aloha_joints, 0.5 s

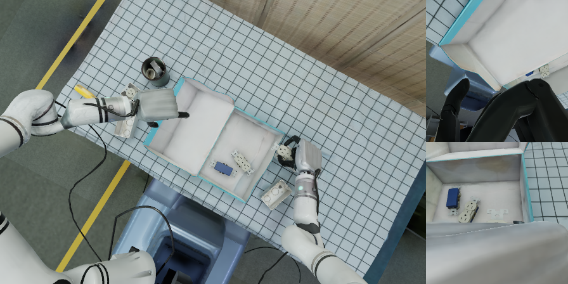R joints 90 -70 -15 -102 -4 50 -3, 466 -133 140, -3 69 -72, 100 -4 -8, 32, tips -19 92 118, -36 119 139, -31 78 85, -43 79 67, -60 77 59. L joints -63 -44 16 -89 112 54 -30, 387 225 212, -30 -31 -90, 69 -73 2, 80, tips 14 80 134, 27 146 147, 30 81 88, 41 81 70, 55 84 57. Camera 346 61 905, 6 3 -100, 45 -90 0
[-1.096, -0.760, 0.284, -1.549, 1.960, 0.943, -0.516, 0.83, 0.014, 0.080, 0.134, 0.027, 0.146, 0.147, 0.030, 0.081, 0.088, 0.041, 0.081, 0.070, 0.055, 0.084, 0.057, 1.574, -1.226, -0.259, -1.786, -0.071, 0.875, -0.059, 0.33, -0.019, 0.092, 0.118, -0.036, 0.119, 0.139, -0.031, 0.078, 0.085, -0.043, 0.079, 0.067, -0.060, 0.077, 0.059]

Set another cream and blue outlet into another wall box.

[-1.371, -0.912, 0.173, -1.621, 1.976, 0.765, -0.434, 0.89, 0.014, 0.080, 0.134, 0.027, 0.145, 0.147, 0.030, 0.081, 0.088, 0.041, 0.081, 0.070, 0.055, 0.084, 0.057, 1.375, -1.380, -0.268, -1.583, -0.196, 0.893, -0.012, 0.00, -0.019, 0.092, 0.118, -0.036, 0.119, 0.139, -0.031, 0.078, 0.085, -0.043, 0.079, 0.067, -0.060, 0.077, 0.059]
